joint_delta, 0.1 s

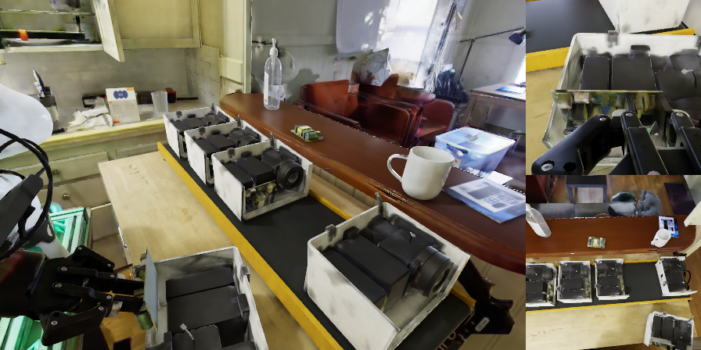R joints -47 -24 -32 -168 79 133 38, 246 -306 155, 88 -5 -48, -5 -100 1, 24. Camera 313 -607 496, 32 81 -49, 94 -35 3

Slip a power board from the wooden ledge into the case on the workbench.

R542622474534597453386476
